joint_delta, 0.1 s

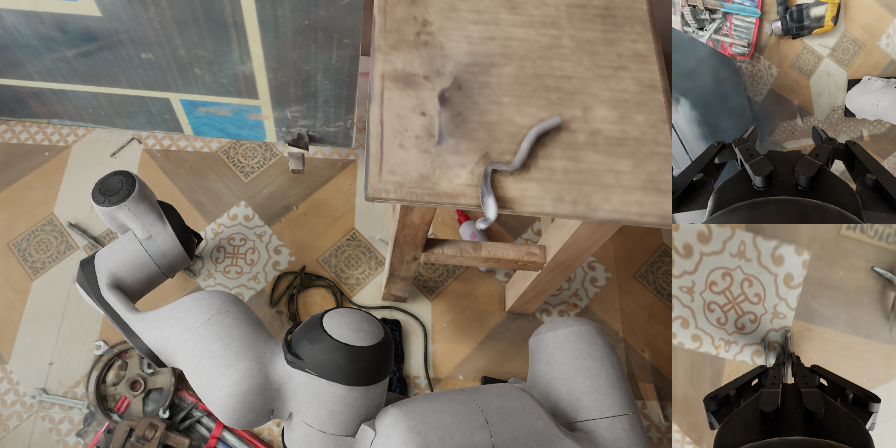R joints 21 69 -51 -76 56 118 116, 705 -455 20, 0 0 -100, 34 94 0, 9. L joints -1 -42 -1 -153 1 114 45, 335 271 327, 4 2 -100, -100 5 -3, 85. Camera 301 -171 1057, 9 -39 -92, -98 -22 0

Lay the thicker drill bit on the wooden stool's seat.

R502498497497499498504491
